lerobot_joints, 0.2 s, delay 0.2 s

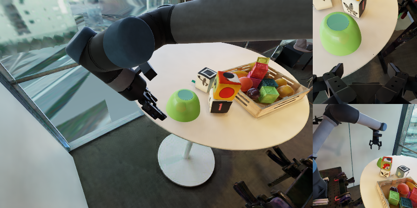R joints -160 -47 63 -79 -114 129, 599 259 127, -26 -53 -81, -96 26 13, 85. Camera 320 451 501, 58 -38 -72, -55 -84 0
{"j1.pos": -159.5, "j2.pos": -46.6, "j3.pos": 63.2, "j4.pos": -78.9, "j5.pos": -114.1, "j6.pos": 129.3, "grip.pos": 100}

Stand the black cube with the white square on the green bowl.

{"j1.pos": -160.0, "j2.pos": -48.9, "j3.pos": 64.4, "j4.pos": -79.9, "j5.pos": -113.3, "j6.pos": 128.3, "grip.pos": 100}
